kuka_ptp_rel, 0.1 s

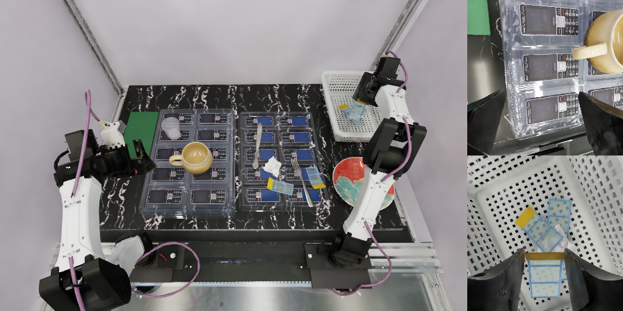R joints -18 135 121 -31 2 7, 575 -492 121, 67 -26 -70, -41 -91 -6, 43. L joints 21 58 52 -49 28 7, 242 316 180, 65 -27 -71, -4 -95 32, 84. Camera -122 9 856, 51 2 -86, 1 -100 -2

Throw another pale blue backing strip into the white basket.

R: PTP_REL {A1 -0.04, A2 0.16, A3 -0.38, A4 0.36, A5 -0.14, A6 0.00}
R: GRIP(39.1)
